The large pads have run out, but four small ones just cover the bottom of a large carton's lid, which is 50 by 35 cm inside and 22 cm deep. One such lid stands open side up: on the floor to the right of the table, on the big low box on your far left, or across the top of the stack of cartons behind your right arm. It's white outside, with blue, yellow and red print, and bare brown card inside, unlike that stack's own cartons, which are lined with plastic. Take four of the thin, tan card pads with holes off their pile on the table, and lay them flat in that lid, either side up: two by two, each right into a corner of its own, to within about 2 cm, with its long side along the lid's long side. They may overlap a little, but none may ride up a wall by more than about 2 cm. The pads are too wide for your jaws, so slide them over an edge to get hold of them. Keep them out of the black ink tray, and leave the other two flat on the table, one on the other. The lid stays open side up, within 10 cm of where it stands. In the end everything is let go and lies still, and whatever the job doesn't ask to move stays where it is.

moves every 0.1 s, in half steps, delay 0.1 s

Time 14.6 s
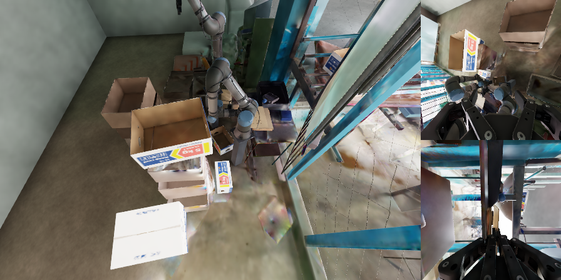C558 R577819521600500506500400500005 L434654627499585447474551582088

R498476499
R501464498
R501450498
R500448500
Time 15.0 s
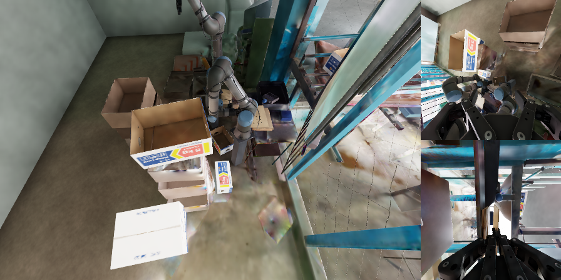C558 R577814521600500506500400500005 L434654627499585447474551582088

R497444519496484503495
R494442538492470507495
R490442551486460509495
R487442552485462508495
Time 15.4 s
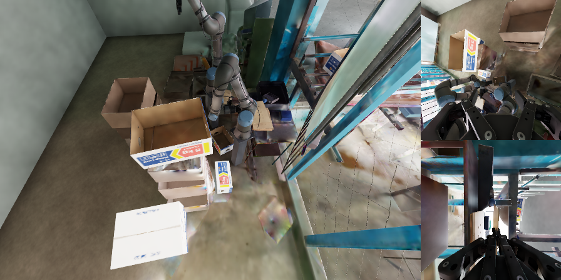C558 R576804525598503518503400504005 L434654627499585447474551582088

R484442548486460506495
R484442548486460506495
R481444546484460505495
R481446546482462504495
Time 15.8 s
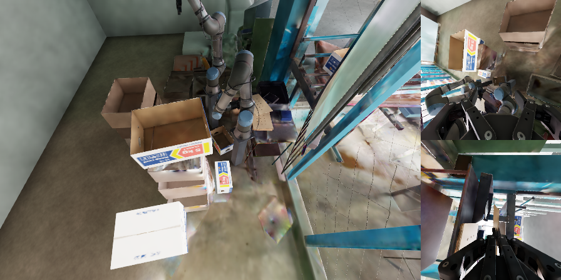C558 R574795533592509538505401512005 L434654627499585447474551582088

R478446543483462503495
R476446542483462503495
R475446541481460502495
R473446540481460502495
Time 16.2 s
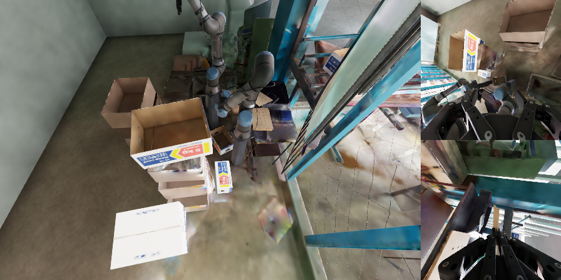C558 R570783542578518560502403526005 L434654627499585447474551582088

R471446539480462499495
R469448538481462497495
R467448537481462497495
R467448535483462498495
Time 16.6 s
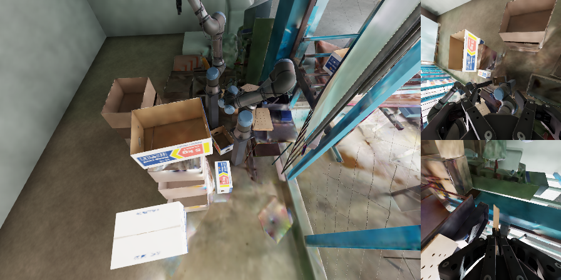C558 R565774550561526575494407537005 L434654627499585447474551582088

R477466522489476499495
R491484509496490498495
hold
hold
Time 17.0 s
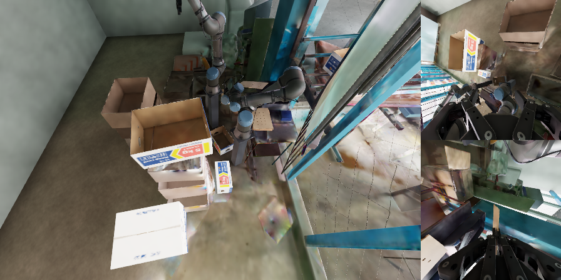C558 R561768553551530581488410541005 L434654627499585447474551582088

hold
hold
R491496500498498499495
R471484499497496501495
R438466498495492504495
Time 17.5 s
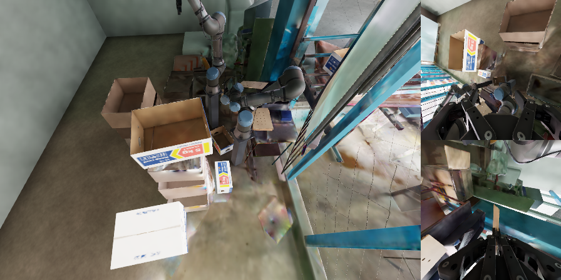C558 R560768553551530581487410542005 L434654627499585447474551582088

R407446493492488507495
R378430484489484508495
R354414473486480509495
R334400460486476509495
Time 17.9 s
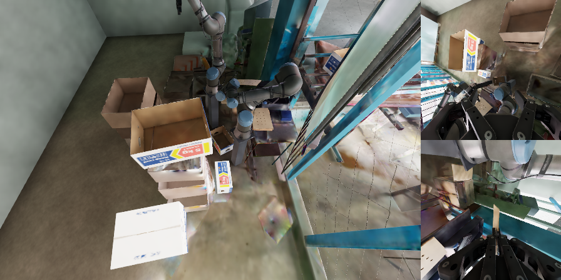C558 R543758551543537583488412545005 L434654627499585447474551582088

R321388442484472510495
R313380422481470511495
R310372401477466511495
R312366381475464510495
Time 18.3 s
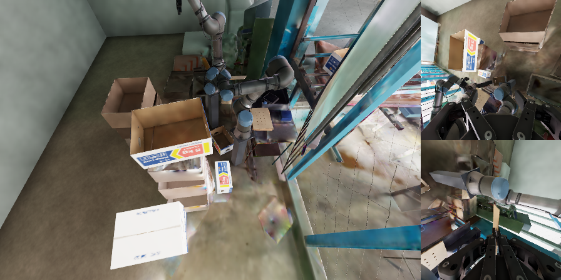C558 R510737540525548584485416552005 L434654627499585447474551582088

R320364360473460509495
R334364341473458509495
R353364326472456506495
R372366315472456506495
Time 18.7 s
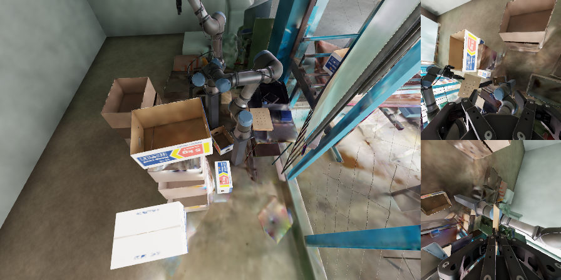C558 R477712514501563578475425561005 L434654627499585447474551582088

R395372311473454504495
R415378310473454504495
R437386315475456501495
R457396325475458501495
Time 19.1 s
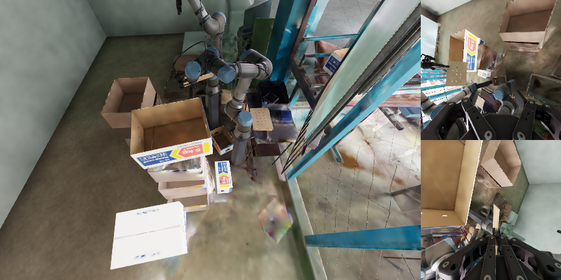C558 R458688479478575562459435564005 L434654627499585447474551582088

R476408337478460500495
R488420357480464499495
R496432377485468499495
R501446402487474500495
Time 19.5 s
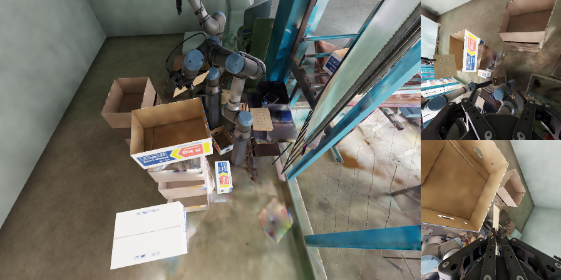C558 R454672450465583544443444560005 L434654627499585447474551582088

R506462427491480500495
R504478457494490499495
R503492481
R500498496
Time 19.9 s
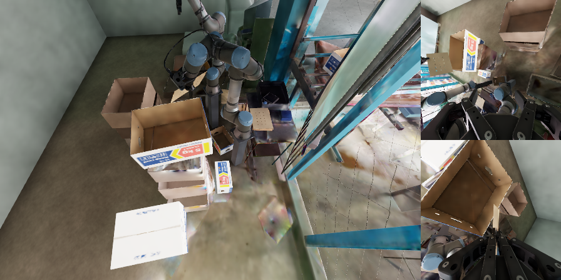C558 R454665438461585535437447557005 L434654627499585447474551582088

hold
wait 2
R490516493502504501495
R462560474506516501495
R427624454510532503495
